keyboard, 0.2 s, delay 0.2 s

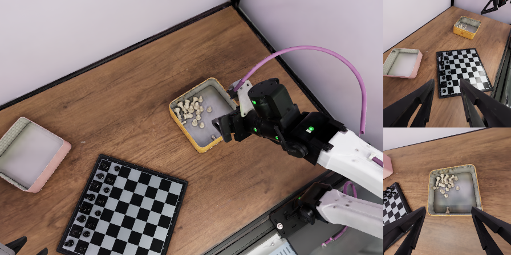R 106 599 252, -49 75 45, 81 20 54, 81. L -297 522 -57, 33 65 69, 91 -2 -41, 44. Camera 750, 1 94 34, 100 -2 0

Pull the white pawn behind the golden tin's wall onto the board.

R> a2 f4 k1 l1 x1 L> a1 f4 k1 e1 j1 x1
